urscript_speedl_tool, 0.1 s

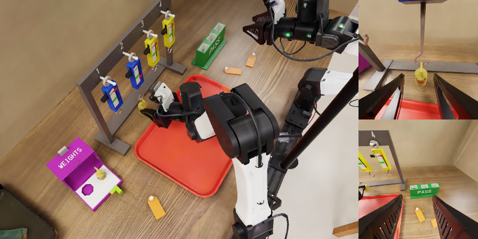R 224 549 673, -74 35 57, 61 -1 79, 57. L -101 708 474, -86 31 41, 43 1 90, 55. Camera 794, 0 86 51, 100 0 0

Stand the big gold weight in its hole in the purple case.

speedl(in_tool([0.000, 0.000, 0.000, 0.00, 0.00, 0.00]), a=5) # right
rq_move(98) # right
speedl(in_tool([-0.075, -0.006, 0.110, -0.07, -0.07, -0.01]), a=5) # left
rq_move(102) # left
